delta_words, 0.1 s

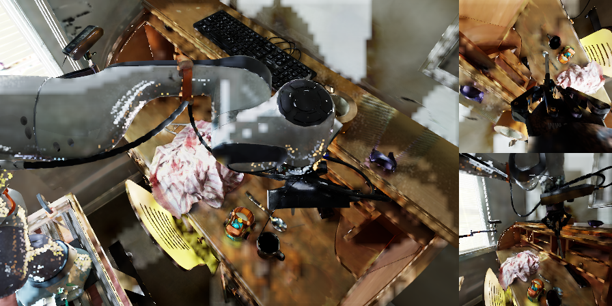R 153 577 316, 17 96 21, -98 17 4, 12. Camera 978, 0 83 56, 100 0 0

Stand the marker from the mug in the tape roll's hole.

R left 20 up 55 away 12 tipnear 3 ccw 11 tipright 9 close 12
